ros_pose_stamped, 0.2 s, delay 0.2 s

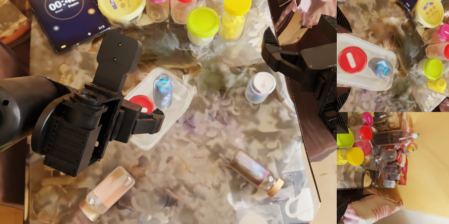R 474 -237 234, 95 12 -30, 13 -99 1, 94. L 375 57 158, 44 -25 -86, -50 -87 0, 84. Camera 146 18 746, 33 -4 -94, -11 -99 0
right_pose: {position: {x: 0.4742, y: -0.2374, z: 0.2345}, orientation: {x: -0.804, y: -0.058, z: -0.591, w: 0.034}}
right_gripper: {position: 0.0944}
left_pose: {position: {x: 0.3748, y: 0.0567, z: 0.1578}, orientation: {x: 0.932, y: -0.248, z: 0.254, w: 0.066}}
left_gripper: {position: 0.0843}

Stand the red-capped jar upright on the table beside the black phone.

left_pose: {position: {x: 0.3862, y: 0.0505, z: 0.1014}, orientation: {x: 0.933, y: -0.249, z: 0.252, w: 0.067}}
left_gripper: {position: 0.0837}
